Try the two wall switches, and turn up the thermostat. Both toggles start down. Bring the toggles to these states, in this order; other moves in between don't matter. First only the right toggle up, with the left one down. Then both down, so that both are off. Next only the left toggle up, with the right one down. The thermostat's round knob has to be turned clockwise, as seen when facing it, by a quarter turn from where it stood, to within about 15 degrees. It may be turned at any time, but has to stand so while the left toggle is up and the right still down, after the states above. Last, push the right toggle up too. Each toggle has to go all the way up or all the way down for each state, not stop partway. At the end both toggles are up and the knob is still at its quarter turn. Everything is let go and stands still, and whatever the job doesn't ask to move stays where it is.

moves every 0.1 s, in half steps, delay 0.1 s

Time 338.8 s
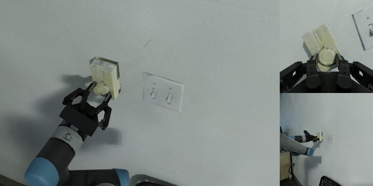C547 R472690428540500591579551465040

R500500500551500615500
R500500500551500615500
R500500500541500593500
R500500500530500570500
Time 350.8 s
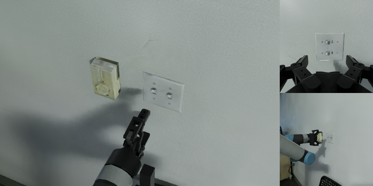C547 R504684397540500591500600500085

hold
hold
hold
hold
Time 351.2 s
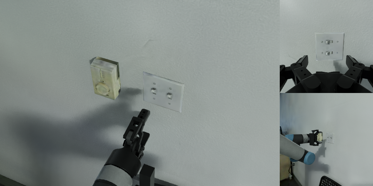C547 R503684397540500591500600500085

hold
hold
hold
hold
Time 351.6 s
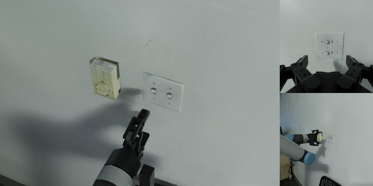C547 R503684397540500592500600500085

hold
hold
hold
hold
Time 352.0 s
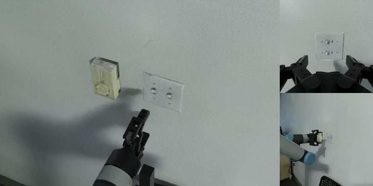C547 R503684397540500592500600500085

done
